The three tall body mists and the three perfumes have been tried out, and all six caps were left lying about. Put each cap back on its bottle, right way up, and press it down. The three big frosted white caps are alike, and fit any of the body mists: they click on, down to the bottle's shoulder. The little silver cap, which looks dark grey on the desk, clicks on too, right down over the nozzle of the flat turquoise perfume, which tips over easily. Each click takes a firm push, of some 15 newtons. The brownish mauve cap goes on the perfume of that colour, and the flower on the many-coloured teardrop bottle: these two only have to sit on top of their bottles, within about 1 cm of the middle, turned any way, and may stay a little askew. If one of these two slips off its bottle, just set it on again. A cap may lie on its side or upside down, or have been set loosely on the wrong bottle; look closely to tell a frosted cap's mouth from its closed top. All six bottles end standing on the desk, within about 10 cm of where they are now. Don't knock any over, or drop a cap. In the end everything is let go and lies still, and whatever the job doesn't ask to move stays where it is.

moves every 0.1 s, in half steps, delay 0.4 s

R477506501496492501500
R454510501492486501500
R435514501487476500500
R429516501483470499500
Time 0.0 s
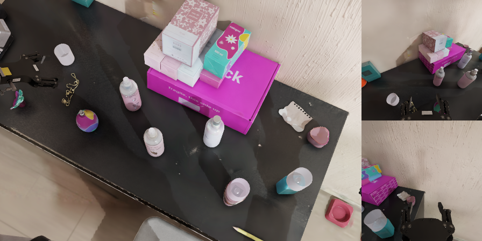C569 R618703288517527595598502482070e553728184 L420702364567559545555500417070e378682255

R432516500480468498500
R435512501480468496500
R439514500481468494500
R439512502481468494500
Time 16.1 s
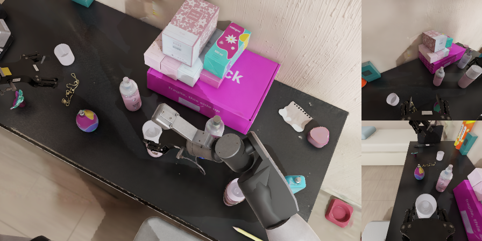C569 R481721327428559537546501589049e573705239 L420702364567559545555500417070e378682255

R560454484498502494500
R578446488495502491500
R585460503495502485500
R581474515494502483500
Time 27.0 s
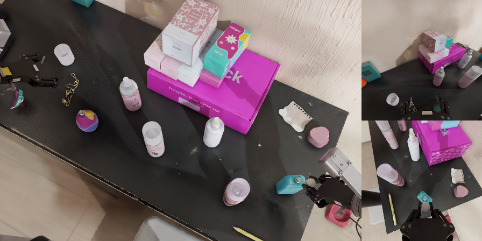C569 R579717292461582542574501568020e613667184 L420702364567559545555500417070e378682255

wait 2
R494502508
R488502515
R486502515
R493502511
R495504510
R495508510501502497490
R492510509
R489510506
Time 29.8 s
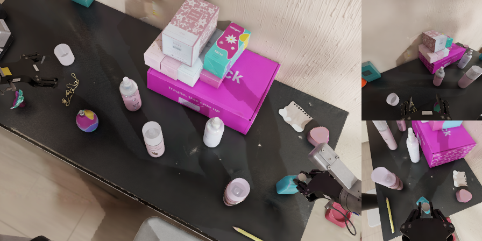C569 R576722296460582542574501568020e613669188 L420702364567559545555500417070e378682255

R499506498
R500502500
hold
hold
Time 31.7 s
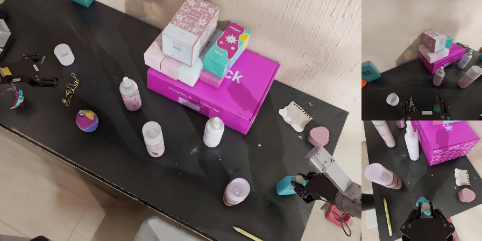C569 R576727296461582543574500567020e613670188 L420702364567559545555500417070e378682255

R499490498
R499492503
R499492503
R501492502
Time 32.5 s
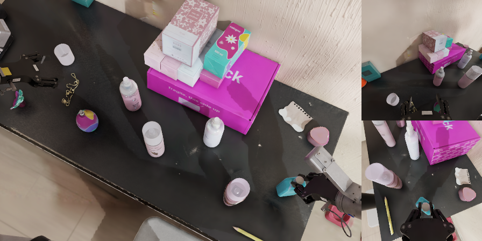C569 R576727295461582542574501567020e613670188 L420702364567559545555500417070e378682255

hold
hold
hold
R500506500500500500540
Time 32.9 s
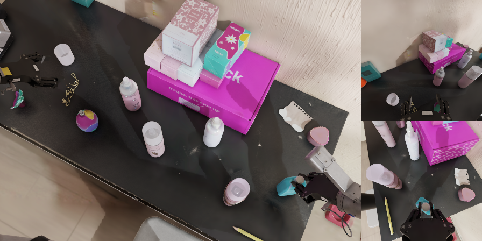C569 R576726295461582542574501567020e613670188 L420702364567559545555500417070e378682255

R500512500500500500540
R508488491498500501540
R516464480498500501525
R504438473505494503511
R482430466509488508500
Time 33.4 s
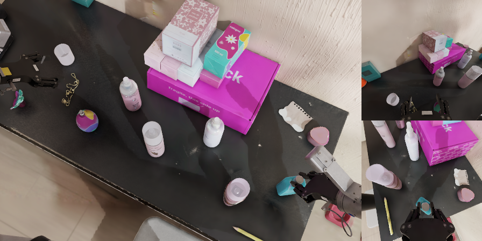C569 R576726296461582543574500567046e613669187 L420702364567559545555500417070e378682255

R455454473513482513500
R439480483515480514500
R453502486507488508500
R453504486508486510500
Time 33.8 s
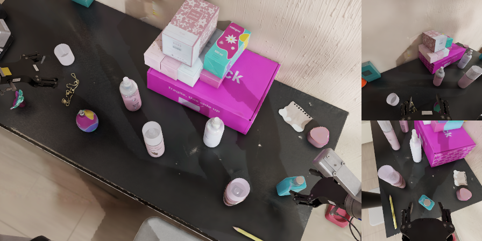C569 R574715291456579543571501571070e613667184 L420702364567559545555500417070e378682255

R441502488511480515500
R458508489506486511500
R463510489501488510500
R454506490504486511500
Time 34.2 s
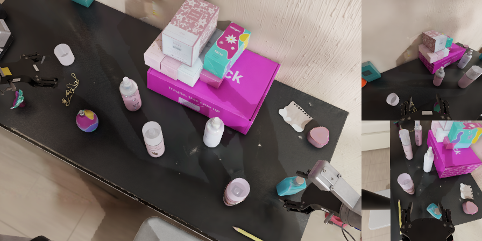C569 R564711289445571544562499579070e612666180 L420702364567559545555500417070e378682255

R454508490504488511500
R463508491503490509500
R470506493502492506500e497518503
R475506494499496504500e497518503
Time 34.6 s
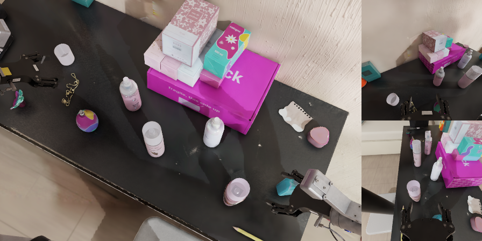C569 R555711287435563542553499585070e612667180 L420702364567559545555500417070e378682255

R479506494499496504500
R483508493
R484506495501498502500
R484504495501496502500
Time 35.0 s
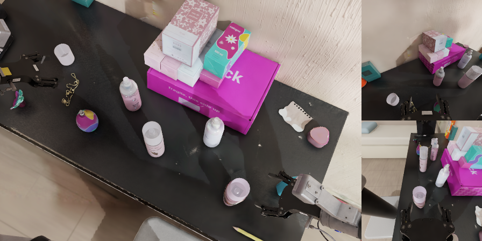C569 R549711287430559540549499587070e612669181 L420702364567559545555500417070e378682255

R484504495
R488506496499498503500
R492506496
R497506497
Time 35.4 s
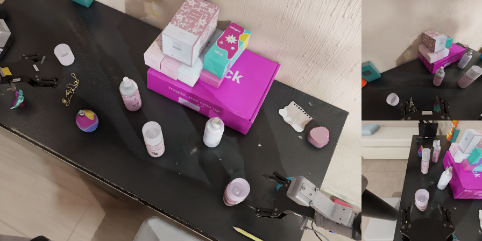C569 R546711286428558539547499588070e612671181 L420702364567559545555500417070e378682255

R497506499
R497506499
R499506498
R499504498
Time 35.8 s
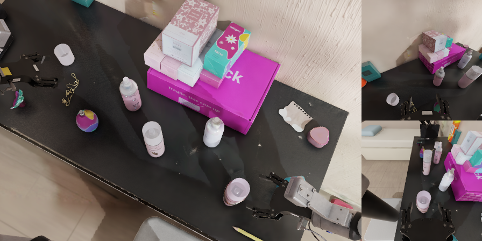C569 R544711286428557539546499589070e612671182 L420702364567559545555500417070e378682255

hold
hold
hold
hold
R491516505
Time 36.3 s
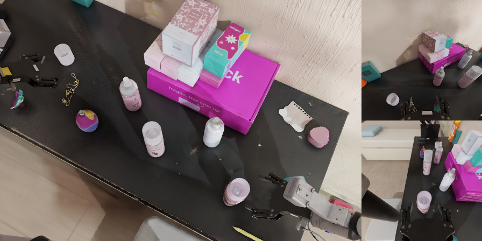C569 R544711285427557538546500589070e612672182 L420702364567559545555500417070e378682255

R482530510
R476538510
R476534510
R480530509
R484524508
R491516505
R491512505
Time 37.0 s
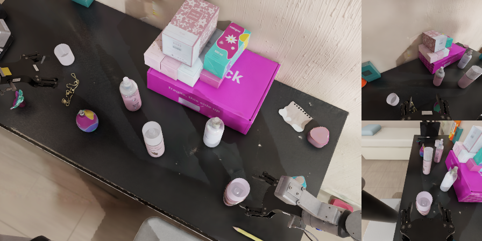C569 R540718288428557538546500589070e611674185 L420702364567559545555500417070e378682255

R493510504
R492512503
R493512504
R493512504
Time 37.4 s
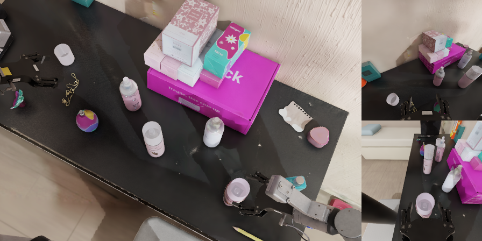C569 R538722289427557538546500589070e611677187 L420702364567559545555500417070e378682255

R493510504
R495506504
R498502501
hold
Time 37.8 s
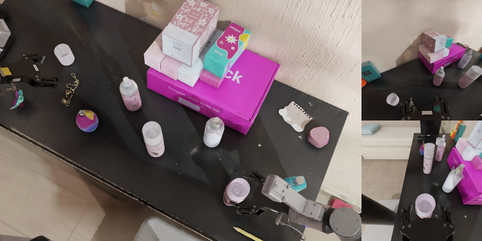C569 R536724290427557538546500589070e611678188 L420702364567559545555500417070e378682255

hold
hold
R501500502502500499460
R501500502502500499460
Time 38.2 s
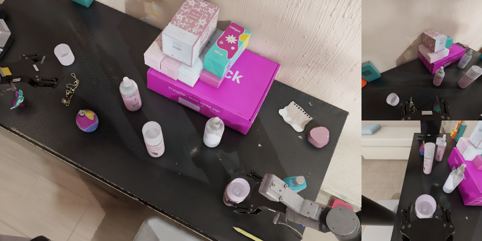C569 R536725290427557538546500589070e611679189 L420702364567559545555500417070e378682255

R502500499500500500460
R502500499500500500460
R500500500500500500460
R500500500500500500460
hold
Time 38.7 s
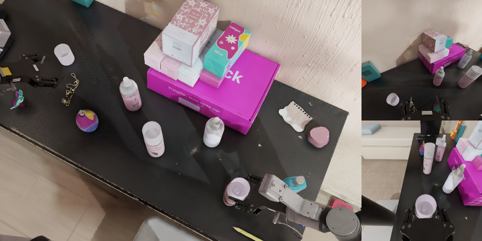C569 R536725290427557538546499589050e611679189 L420702364567559545555500417070e378682255

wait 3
R500494500
R500488500
R500478500
R498470501
R498468501
R498468501
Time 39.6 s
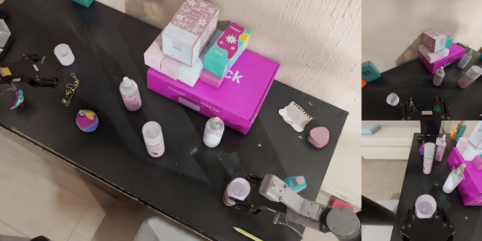C569 R536724290427557538546500589050e611678189 L420702364567559545555500417070e378682255

R499472503
R499476503
R500486500
R500492500
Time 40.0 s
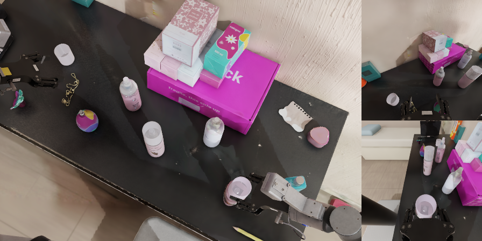C569 R536719290427557538546500589050e611677188 L420702364567559545555500417070e378682255

R498494501
R498494501
R498494501
R498496501
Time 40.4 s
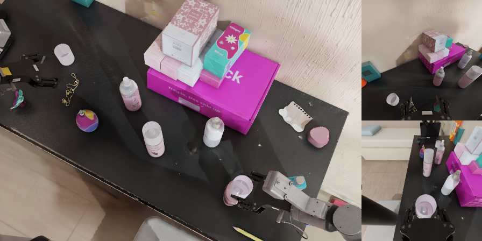C569 R536717290428557538546500589050e611676188 L420702364567559545555500417070e378682255

hold
hold
hold
hold
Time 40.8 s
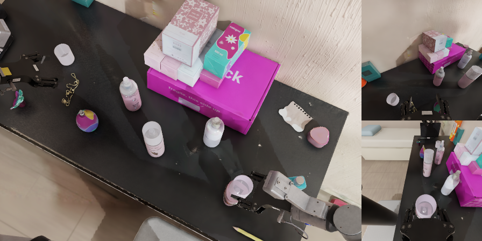C569 R536717290427557538546499589050e611676189 L420702364567559545555500417070e378682255

R494484513
R489468525500504500490
R485464549502508499490
R480470564502512499490
R479476558500510500490
R481478551500510500490
R484480552500512500490
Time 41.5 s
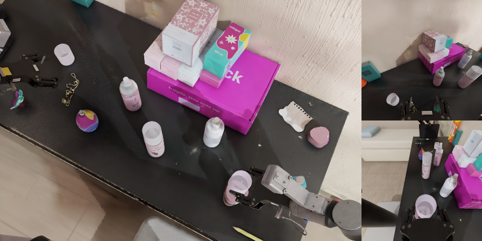C569 R534712295429558540549500587050e611677193 L420702364567559545555500417070e378682255

R484484546500510500490
R489488535500506500490
R493492523
R496492520500504500490e491514518
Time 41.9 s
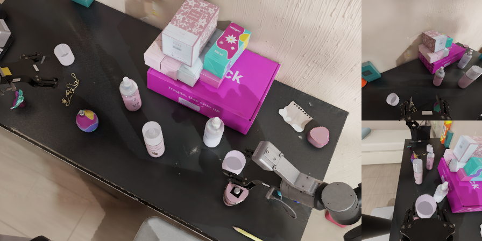C569 R530708306432558546556500583050e610680203 L420702364567559545555500417070e378682255

R496494520e491514516
R494496519501504502490
R498500518
R498498513
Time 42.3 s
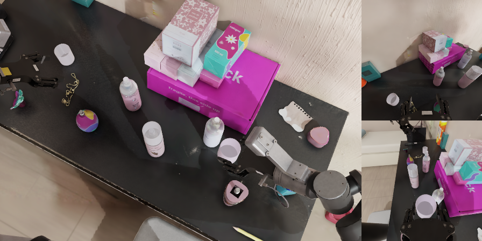C569 R529706311434558548559500581050e608682209 L420702364567559545555500417070e378682255

R498498513500502500490
R497498516
R498498513499504498490
R500500506
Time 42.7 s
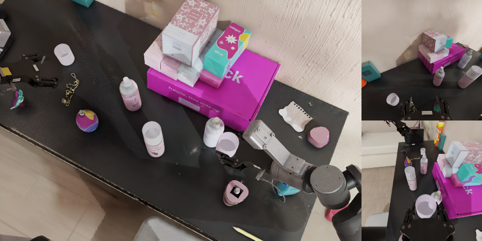C569 R527705314434557549560500580050e607683211 L420702364567559545555500417070e378682255

hold
hold
hold
hold
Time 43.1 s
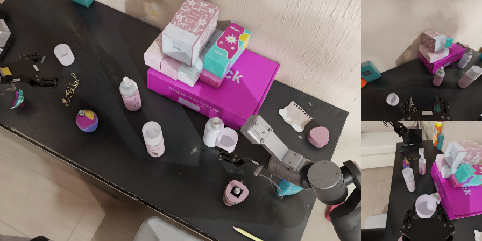C569 R527704316436558550561500579050e606684214 L420702364567559545555500417070e378682255

R497502522
R492504545
R488504565501500502490
R487504572
R487506561
R491522541
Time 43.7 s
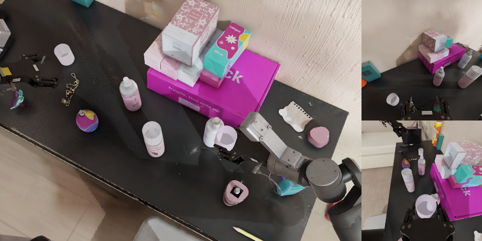C569 R526704320436558550561500579049e605684217 L420702364567559545555500417070e378682255

R496538525
R499544517
R498538511
R498530507
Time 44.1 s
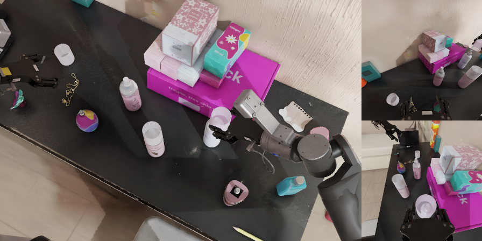C569 R524706332435557551561499579049e601684226 L420702364567559545555500417070e378682255

R501526502
R502524499
R502522499e492516496
R503520501e492516496
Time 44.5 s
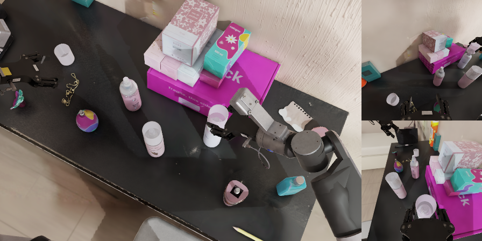C569 R523712334435557550561500579049e599686228 L420702364567559545555500417070e378682255

R500518500
R502518499
R502514499
R503510501
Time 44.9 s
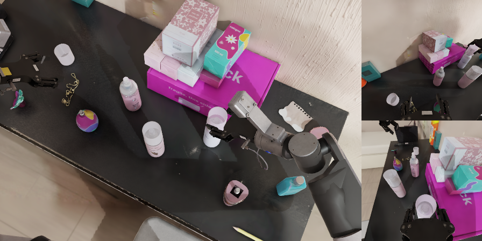C569 R523716334435557550561500579049e598688227 L420702364567559545555500417070e378682255

R503506501
R503506501
R502504499
R502504499
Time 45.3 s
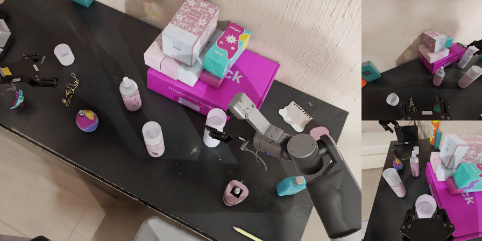C569 R523717334435557550561500579049e598689227 L420702364567559545555500417070e378682255

R502504499
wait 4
R503504501501498502490
R503508501
R504516499498500501490
R503518495496500499490
R505518496
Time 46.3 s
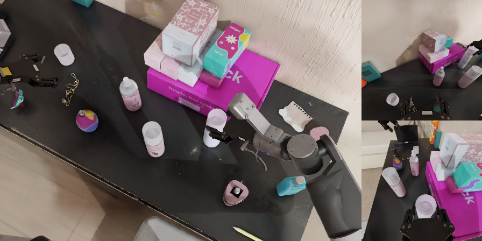C569 R523718334434557550561500580049e598689227 L420702364567559545555500417070e378682255

R507524496495502497490
R508530493493502498490
R508534493492502496490
R509540490492502496490
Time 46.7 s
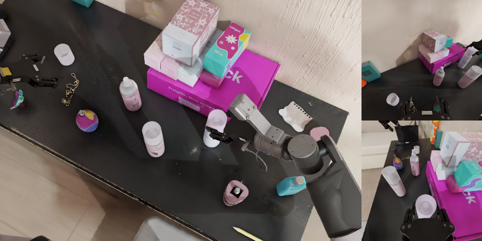C569 R523719334434556549560501580049e597689227 L420702364567559545555500417070e378682255

R509538490492504496490
R511542490490504497490
R513550487488504496490
R500500500500500500490
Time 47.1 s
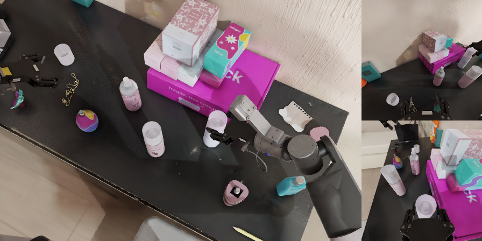C569 R524721334434557549560501580049e597690227 L420702364567559545555500417070e378682255

R500500500
R501504497
R501504497
R502498499
R502492499
R502494499
R500494500
R498494501
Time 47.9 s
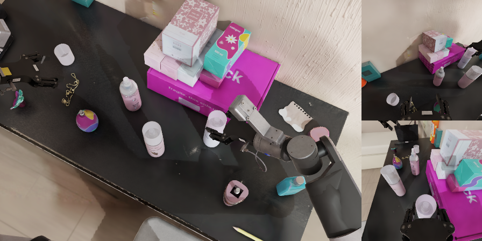C569 R523721334434557550561501579049e597690227 L420702364567559545555500417070e378682255

R498494501
R498496501
R498496501
R498496501
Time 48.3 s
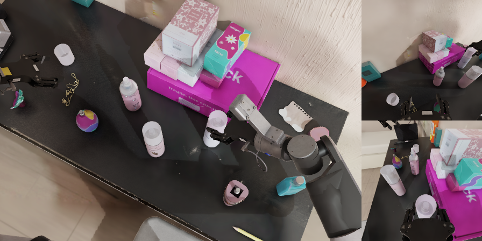C569 R524720334435557549561501579049e597690227 L420702364567559545555500417070e378682255

R498496501
R498496501
R498496501
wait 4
R499502498500500500522
R499506498500500500522
R515486489500500500519
R532468476498500501505
R560470478499506498500
R574484481501510497500
R576496481499512498500
